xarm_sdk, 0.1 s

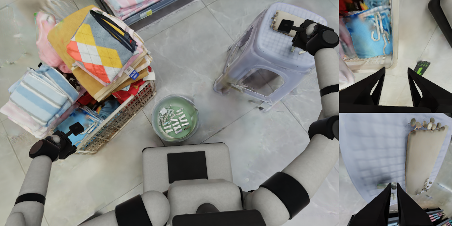R 567 -480 509, 30 -17 -94, 81 -46 35, 13. L 214 510 382, -7 0 -100, -76 -65 5, 50. Camera 137 86 1249, 22 -2 -98, -8 -100 0
right.set_servo_cartesian([566.5, -479.8, 508.6, 159.7, -0.1, 60.4])
right.set_gripper_position(118)
left.set_servo_cartesian([214.4, 510.3, 381.8, 177.1, 2.5, -49.5])
left.set_gripper_position(469)

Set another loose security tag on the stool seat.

right.set_servo_cartesian([567.2, -479.5, 502.1, 159.6, -0.2, 60.8])
right.set_gripper_position(86)
left.set_servo_cartesian([214.3, 510.4, 381.9, 177.1, 2.5, -49.6])
left.set_gripper_position(474)
